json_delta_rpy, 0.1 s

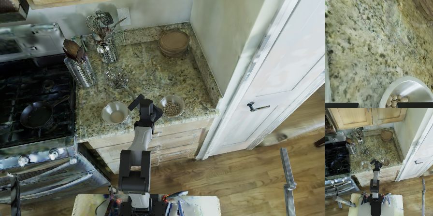R 454 -85 40, 81 -18 -55, 30 -68 67, 5. Camera -88 -86 966, 52 -1 -86, -2 -100 0

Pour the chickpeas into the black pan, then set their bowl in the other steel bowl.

{"arm": {"position": {"x": -0.6, "y": 0.9, "z": 10.9}, "rotation": {"roll": 0.0, "pitch": 0.2, "yaw": 0.0}, "grip": 0.00}}
